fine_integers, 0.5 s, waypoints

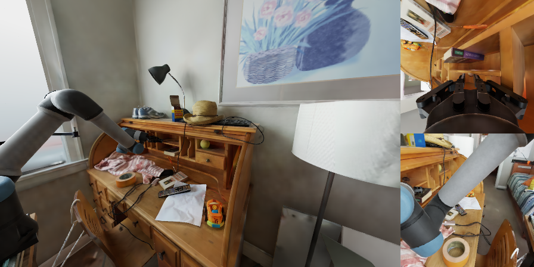R 696 9 257, 60 -75 -28, 78 63 -1, 24. Camera 93 -732 509, 84 50 -21, 51 -86 0
69572,890,25655,8189,17213,-6188,2352

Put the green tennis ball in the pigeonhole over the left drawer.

67217,2568,26893,8053,17218,-6078,2399
